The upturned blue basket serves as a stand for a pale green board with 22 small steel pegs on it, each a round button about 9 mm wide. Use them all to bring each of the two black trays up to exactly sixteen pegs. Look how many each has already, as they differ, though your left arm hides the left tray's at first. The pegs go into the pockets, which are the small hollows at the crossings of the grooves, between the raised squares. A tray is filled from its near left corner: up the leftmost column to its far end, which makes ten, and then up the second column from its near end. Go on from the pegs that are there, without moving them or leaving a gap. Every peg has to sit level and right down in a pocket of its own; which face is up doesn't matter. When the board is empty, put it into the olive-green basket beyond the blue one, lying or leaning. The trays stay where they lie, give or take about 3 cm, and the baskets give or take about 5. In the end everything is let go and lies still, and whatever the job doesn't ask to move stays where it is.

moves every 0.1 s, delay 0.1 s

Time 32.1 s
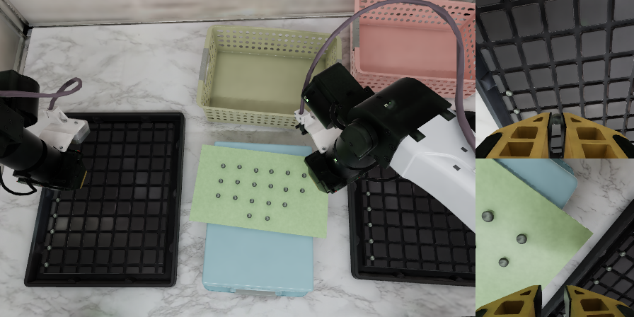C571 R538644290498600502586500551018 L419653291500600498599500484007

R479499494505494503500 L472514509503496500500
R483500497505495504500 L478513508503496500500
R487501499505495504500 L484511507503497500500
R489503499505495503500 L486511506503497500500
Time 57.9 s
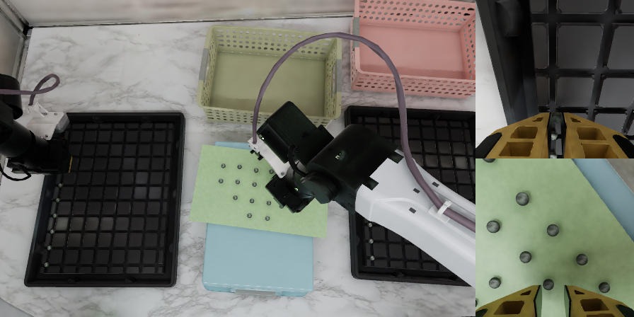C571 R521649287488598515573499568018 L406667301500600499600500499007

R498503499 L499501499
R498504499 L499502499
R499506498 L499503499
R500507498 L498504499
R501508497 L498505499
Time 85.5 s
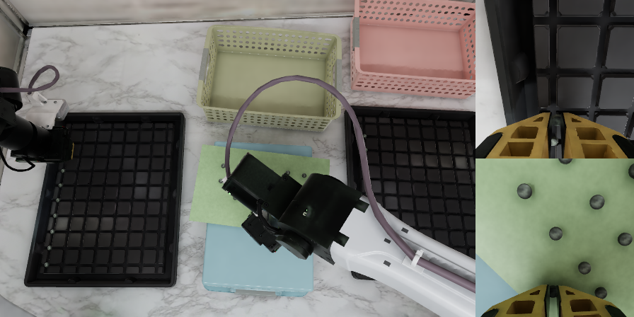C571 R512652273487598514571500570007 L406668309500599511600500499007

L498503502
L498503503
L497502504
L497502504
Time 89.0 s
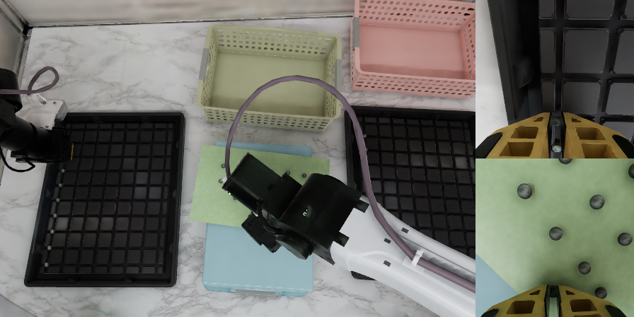C571 R512652273487598514571500570007 L405669310500599512600500499007

L500499500500500500514
L500499500500500500511
L500499500500500500506
hold
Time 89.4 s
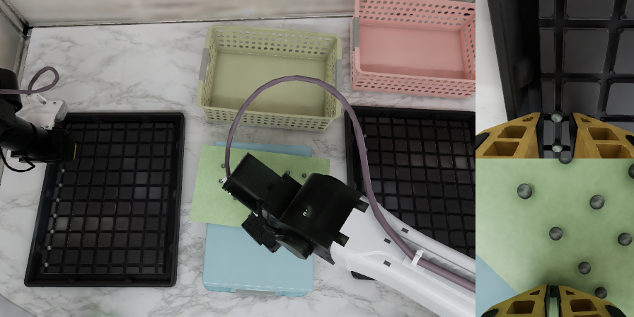C571 R512652273487598514571500570007 L405669310500599512600500499018

hold
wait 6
R500496500 L503488499500502500500
R500491500 L506476498501505500500
R507479507500503500500 L522461492501509500500
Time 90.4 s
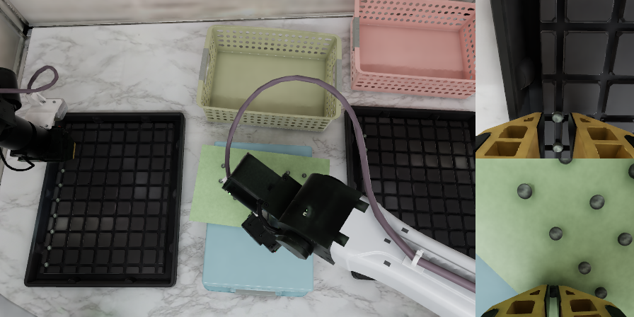C571 R512652273487598514571500570007 L404667311499599512600501498018

R513466513500506500500 L537449485501512499500
R522466522500509500500 L548447481501513499500
R531473527500511500500 L550452481502512499500
R538484527498512498500 L546462480501510499500
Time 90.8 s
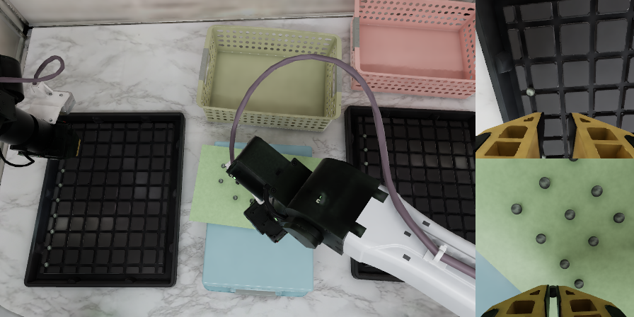C571 R515643280485597517576500565007 L416655309501599515599501486018

R529492516497508497500 L531477482499506499500
R526493517498507498500 L531482480498505499500
R526493521499506499500 L534483478499505499500
R531493526499508499500 L542480477500506499500
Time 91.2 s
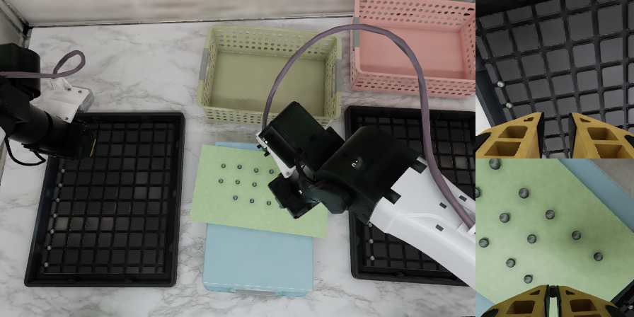C571 R524642286489598517583500556007 L426650307502599515597501477018

R525493522499506499500 L534482478500504499500
R524495521499506499500 L533486477499503499500
R525498522498506499500 L533490475498503499500
R529500526498507499500 L540490473498505499500
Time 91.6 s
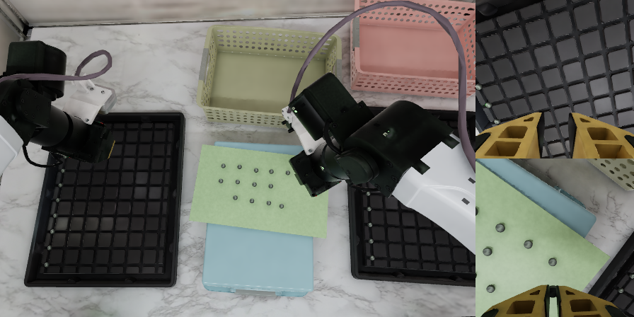C571 R532640294489598519588500548007 L437645304504598517595501469018

R524502522498506499500 L532490476498503499500
R523506522497506498500 L530490476499503499500
R524510523496506498500 L531491476499502499500
R528512528496507498500 L539491474499504499500
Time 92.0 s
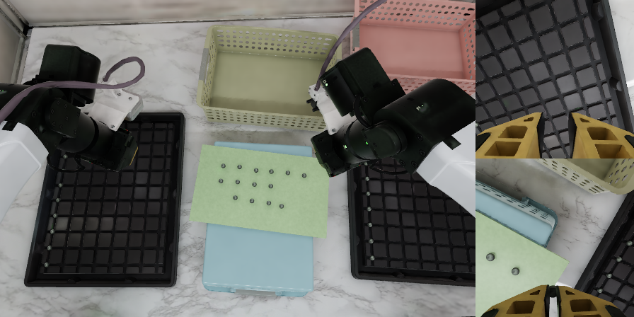C571 R540639301491597521592500540007 L448643301506598517592501462018

R524511523496506498500 L531492476499503500500
R523512523496506498500 L529494477499502500500
R523513525496506499500 L529494477499502500500
R528515529496507499500 L536494476499504500500
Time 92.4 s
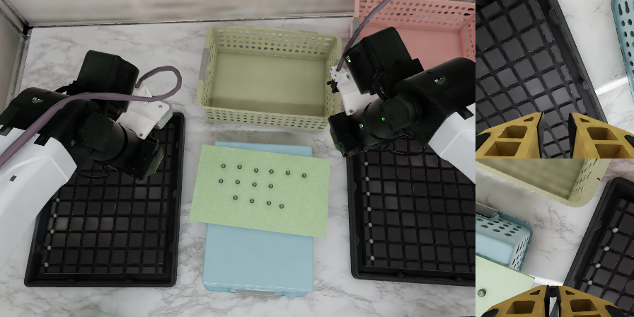C571 R547640309493597522595500531007 L461642297509598516589499455018

R524515522496506499500 L527494479
R523518522496506499500 L526494481500502501500
R521520524497506499500 L528494483501502501500
R524523531497508499500 L536494482502504501500
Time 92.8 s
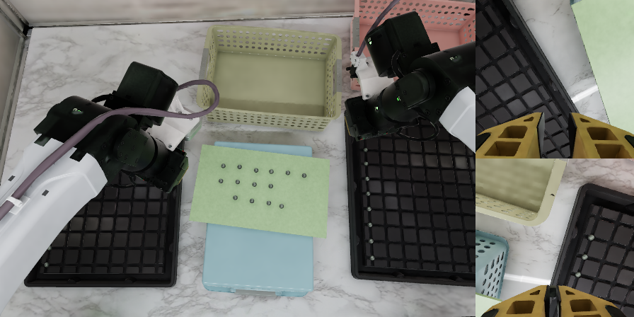C571 R555643315495598520597500522007 L472642292511598514585498448018

R521521526498507500500 L527494487502502501500
R520526525499508500500 L526497490502501501500
R517530524499508500500 L528502491502501501500
R517536525499509500500 L533505490502503502500
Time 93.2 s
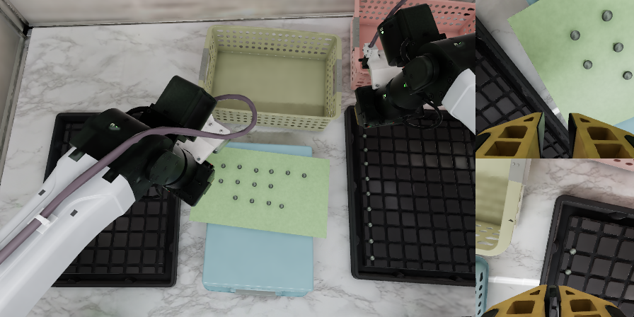C571 R562647322497598521599500515007 L483640288513598514581497442018

R515535521498508500500 L528506492502503502500
R514533517499509500500 L522508496503501502500
R511530513499509500500 L516508500504500501500
R510532509498510500500 L517509502504501501500
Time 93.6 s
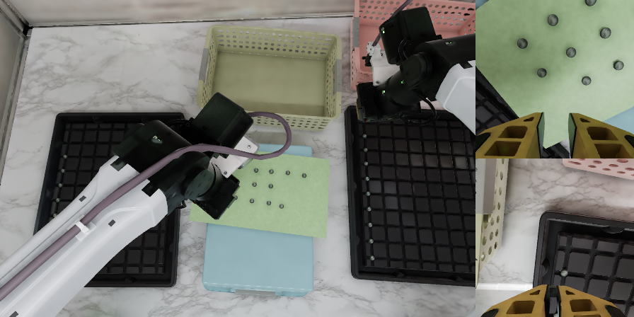C571 R565653327498598522600501508007 L491643284513598511577497436018

R510536506496509499500 L516510502504502501500
R510535503496508499500 L513510502504501501500
R510532503496507499500 L511508503505500500500
R509526502497506499500 L507505503504499500500
